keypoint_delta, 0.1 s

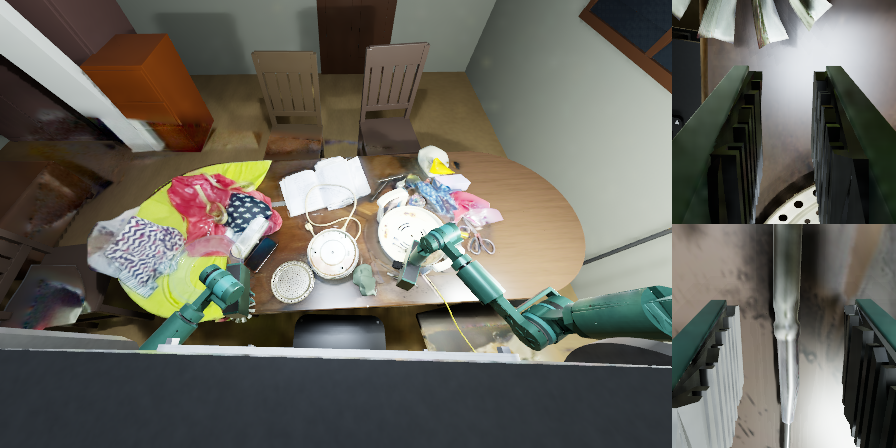R 244 868 259, 0 100 1, 41 0 91, 27. L -318 838 169, -2 100 1, -14 -2 99, 14. Base. Camera 916, -1 87 49, 100 1 0

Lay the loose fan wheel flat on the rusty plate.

R500500500498500496502500504 L490524491499501495506500496 B500500500
